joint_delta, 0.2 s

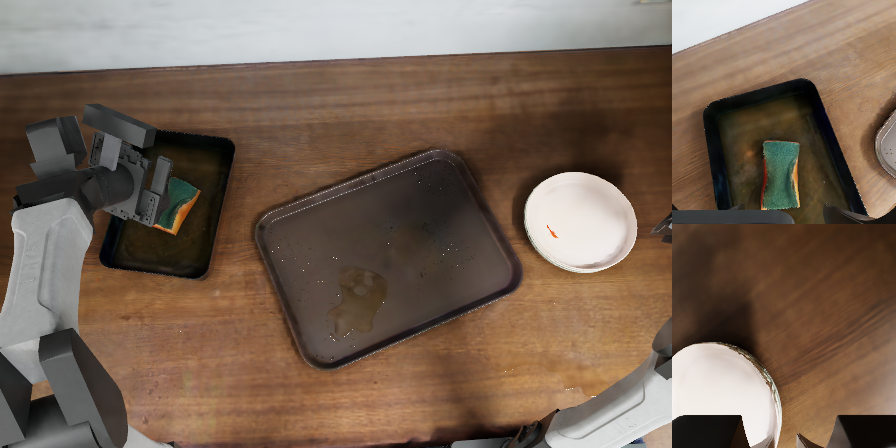R joints -46 118 96 -51 -15 -6, 318 -523 95, 37 -2 -93, -58 -79 -21, 19. L joints 13 103 78 -33 24 34, 424 294 133, 56 -30 -77, -47 -88 -1, 67. Camera 50 33 926, 36 -4 -93, -7 -100 1

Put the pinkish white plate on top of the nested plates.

R434377461483423478501 L505475505451506510499
